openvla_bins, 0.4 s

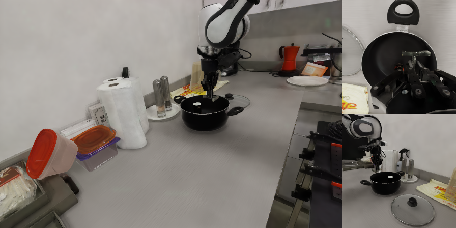R 176 -84 745, 12 87 47, -60 44 -67, 8. Camera 437, -12 -89 -44

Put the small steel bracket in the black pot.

131 121 143 129 131 131 0
